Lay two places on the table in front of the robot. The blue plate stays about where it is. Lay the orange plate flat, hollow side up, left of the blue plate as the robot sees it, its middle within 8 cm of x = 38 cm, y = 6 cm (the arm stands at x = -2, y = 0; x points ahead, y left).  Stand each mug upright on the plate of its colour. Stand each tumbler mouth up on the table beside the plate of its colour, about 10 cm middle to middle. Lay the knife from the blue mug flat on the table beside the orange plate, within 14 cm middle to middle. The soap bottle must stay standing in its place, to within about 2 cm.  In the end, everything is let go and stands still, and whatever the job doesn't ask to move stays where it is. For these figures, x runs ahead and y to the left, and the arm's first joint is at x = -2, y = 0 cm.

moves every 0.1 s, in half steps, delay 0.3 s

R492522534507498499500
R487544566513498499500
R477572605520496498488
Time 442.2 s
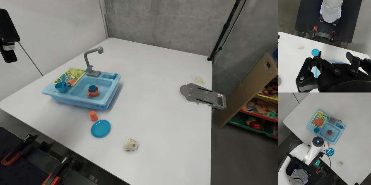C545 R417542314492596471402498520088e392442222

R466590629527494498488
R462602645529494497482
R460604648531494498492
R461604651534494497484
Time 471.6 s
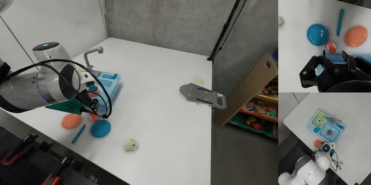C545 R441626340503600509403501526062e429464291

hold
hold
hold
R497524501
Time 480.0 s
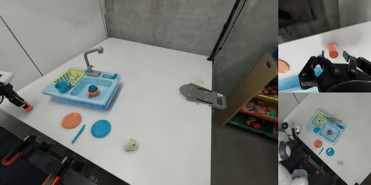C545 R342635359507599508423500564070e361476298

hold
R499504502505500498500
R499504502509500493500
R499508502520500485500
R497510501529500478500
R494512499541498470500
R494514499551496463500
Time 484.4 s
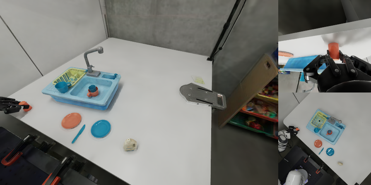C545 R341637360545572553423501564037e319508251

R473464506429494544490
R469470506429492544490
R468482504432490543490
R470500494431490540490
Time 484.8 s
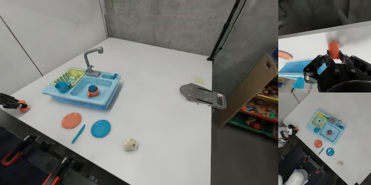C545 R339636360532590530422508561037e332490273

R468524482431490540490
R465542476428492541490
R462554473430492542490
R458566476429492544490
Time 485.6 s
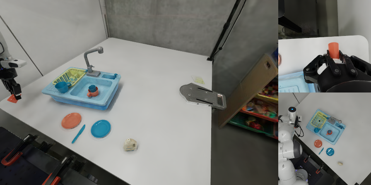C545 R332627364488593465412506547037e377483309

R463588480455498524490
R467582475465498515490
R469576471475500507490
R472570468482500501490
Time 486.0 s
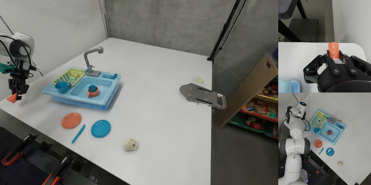C545 R330629365471574440410499543037e385502319

R476566466486500496490
R481564463487498494490
R484562461488498493490
R485560459489498491490
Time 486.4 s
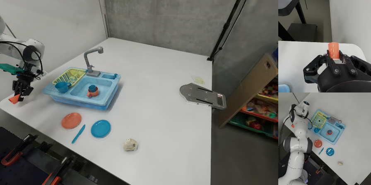C545 R328633367465567434410495543037e386515321

R486558457489498491490
R487556455489498491490
R487556453489498491490
R487556453489498491490
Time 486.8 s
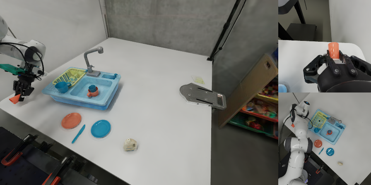C545 R327634368464566434410494543037e386518322

R490552459491498490490
R495542472493500491490
R501524487497502492490
R504506502
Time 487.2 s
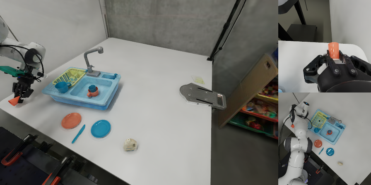C545 R326637364465564432409496542037e385520321

R506494507
R507492505
R503492499
R502494496
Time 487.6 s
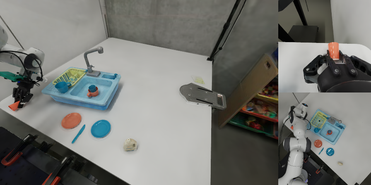C545 R325642362468564430409500542037e383523321

R502494496
R502494496
R502494496
R502494496
R501494494
R501496494
R501496494
R500498496
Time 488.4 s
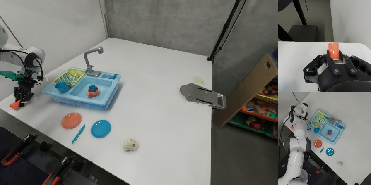C545 R325642363468565431410500543037e383523321

hold
hold
hold
R497502503
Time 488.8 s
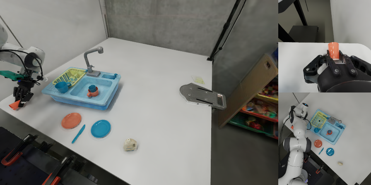C545 R326641362468564430409501542037e383522321

R497502503
R497502503
R499504502
R499504502
R499504502
R499504502500500500540
R499504502500500500540
R499504502500500500540
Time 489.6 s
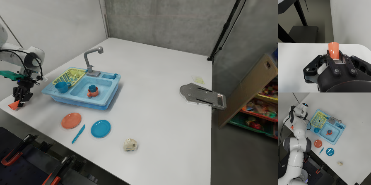C545 R325641362468564430409501543037e383522321

R499504502500500500532
R499504502500500500523
R499504502500500500514
R499504502
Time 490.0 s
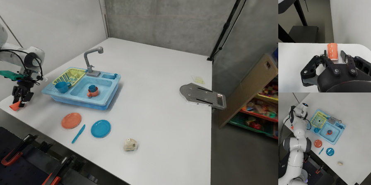C545 R325641362468564430410501543060e383522321

R499504502
R499504502
R499504502
R498502504
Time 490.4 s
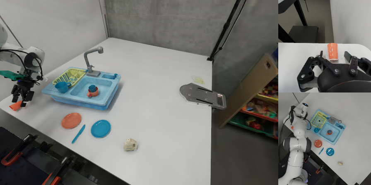C545 R326641361468564430410501543078e383522321

R498502504
R498500504
hold
R499496502516500494500
R499494502530500487500
R505488493542498479500
R512476481547494472500
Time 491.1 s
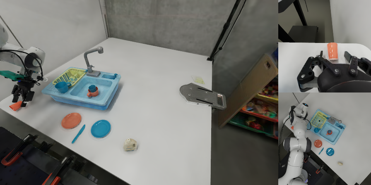C545 R325642362467565431410500543078e383521321

R523468471551494467500
R534468467553496464500
R544468464553496462500
R548470464553498462500
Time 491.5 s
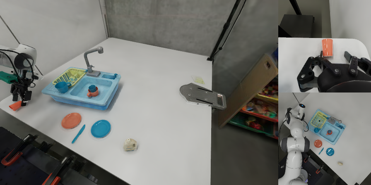C545 R321644367469579447411496545078e380512320

R550472465553498464500
R548472469552498466500
R545472471554500466500
R543472475553500468500
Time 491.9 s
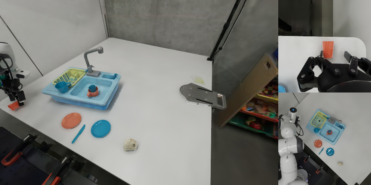C545 R320643367482594471410497543078e372496314

R541474476555500469500
R537474479554500471500
R536474483554500471500
R532476486554500471500
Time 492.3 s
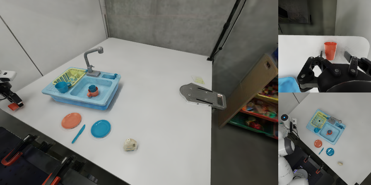C545 R322643366497600498410498543078e359489304

R530482491556500472500
R529488497557500474500
R531494504556502476500
R533494510556502476500
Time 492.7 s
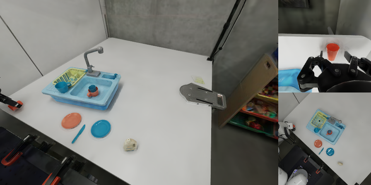C545 R322641364511596524409500542078e339490287

R532492516547502481500
R530488522539500484500
R528486525528500490500
R528482527522502494500
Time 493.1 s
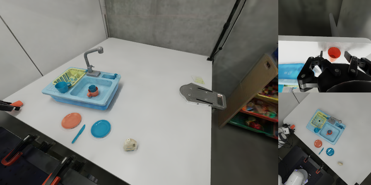C545 R323642361523585547409501542078e322502263

R525480528514502497500
R522480525509502499500
R519480521506504501500
R518478519
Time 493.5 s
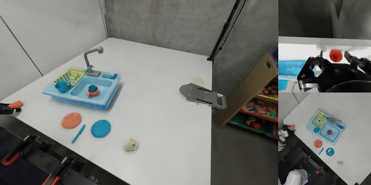C545 R324643361527577558409501541078e318514249

R517480516
R515482511
R514490504
R512494497
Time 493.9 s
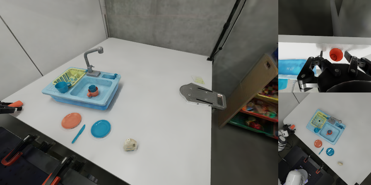C545 R324643363527575560409500542078e317516248

R509498495
R505498493
R501498494
R500498496
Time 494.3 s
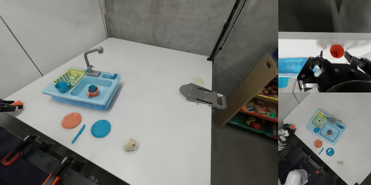C545 R326641364528574561410499543078e317516248

R498498495
R497498497
hold
hold
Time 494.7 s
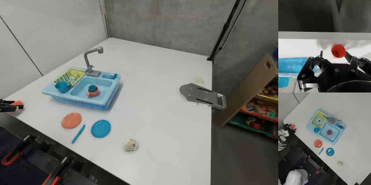C545 R326641364528574561410499543078e317516248

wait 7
R491502501
R481502503
R483502504
R486504503
R490504502
R492506503
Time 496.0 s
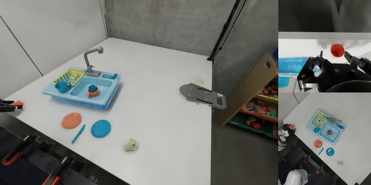C545 R325640363528574561410499543078e317515248

R492506503499500497460
R495506502499500497460
R497504503499500497460
R499504502499498497460
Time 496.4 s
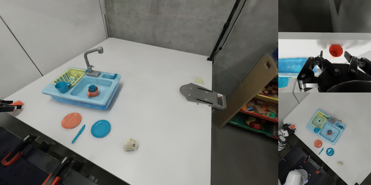C545 R324640363527575561410499543077e317515248

R501502503501498498460
R503502503501498498460
R503502503501498498462
R503502503501500498462
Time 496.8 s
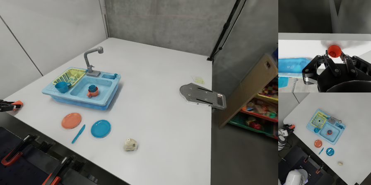C545 R323641363528575560410499543042e317515248

R503502503500500500462
R503502503
R503502503
R503502503
